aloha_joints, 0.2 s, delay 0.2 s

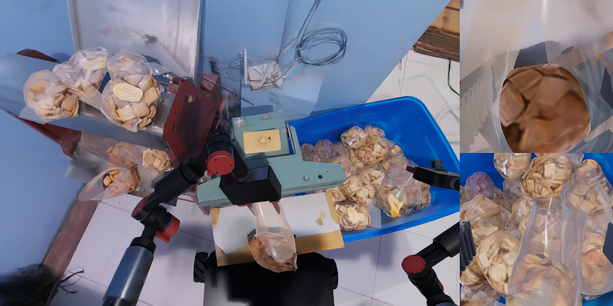R joints 135 -87 -40 -77 -5 92 -41, 538 -529 -102, 52 8 -85, -8 -99 -15, 70. L joints -147 -93 137 -85 -80 106 -75, 341 55 88, -40 -43 -81, 6 -89 45, 62. Camera 211 132 895, 35 4 -94, 4 -100 -3
[-2.565, -1.631, 2.396, -1.491, -1.405, 1.858, -1.307, 0.88, 2.353, -1.516, -0.691, -1.342, -0.084, 1.600, -0.718, 1.00]

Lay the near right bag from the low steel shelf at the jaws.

[-2.789, -1.626, 2.264, -1.307, -1.524, 1.997, -1.263, 0.89, 2.353, -1.516, -0.691, -1.342, -0.084, 1.600, -0.718, 1.00]
